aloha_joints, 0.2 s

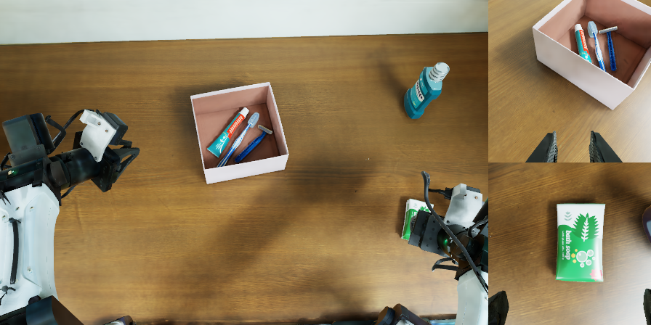R joints -35 56 38 -48 -9 -16, 201 -357 112, 43 -11 -90, -28 -96 -2, 82. L joints 18 85 63 -41 48 49, 356 233 194, 52 -61 -59, -71 -70 10, 20. Camera 39 35 907, 37 -2 -93, -4 -100 1
[0.320, 1.480, 1.097, -0.708, 0.840, 0.857, 0.21, -0.617, 0.974, 0.659, -0.831, -0.161, -0.275, 0.83]

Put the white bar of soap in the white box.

[0.440, 1.474, 1.092, -0.869, 1.193, 1.246, 0.20, -0.627, 0.982, 0.681, -0.841, -0.148, -0.286, 0.84]
